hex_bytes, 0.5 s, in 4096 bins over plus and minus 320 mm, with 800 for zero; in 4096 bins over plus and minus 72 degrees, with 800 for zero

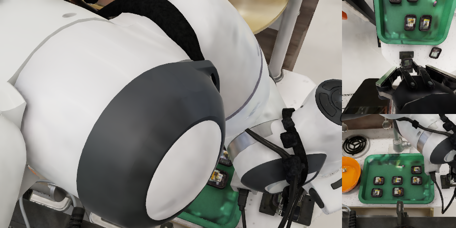R 205 914 329, -1 100 0, 30 0 95, 35. Camera 954, 0 88 48, 100 0 0

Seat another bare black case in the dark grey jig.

8157E6842800800800B56
